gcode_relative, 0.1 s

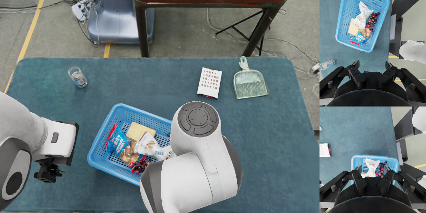R 363 -86 212, 2 -2 -100, -97 25 -2, 70. L 328 250 291, -2 2 -100, -100 1 2, 85. Camera 236 -21 862, 40 2 -92, 4 -100 -1

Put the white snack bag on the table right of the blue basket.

T1 G91 G1 X5.4 Y13.9 Z-13.5 A0.1 B0.2 C-1.8 S70.0
